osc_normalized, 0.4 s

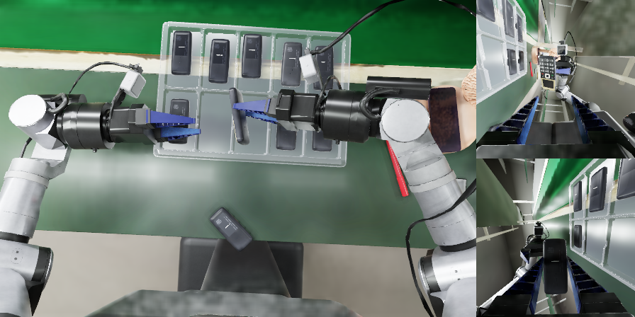R 350 3 179, 16 92 -35, -5 -34 -94, 47. L 310 94 199, 10 -99 2, 13 4 99, 69. Camera 218 5 854, 5 0 -100, 5 -100 0

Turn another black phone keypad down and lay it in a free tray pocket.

[-0.026, 0.041, -0.199, -0.433, -0.153, -0.065, 0.42, -0.001, 0.000, -0.001, -0.001, -0.002, -0.001, -0.36]
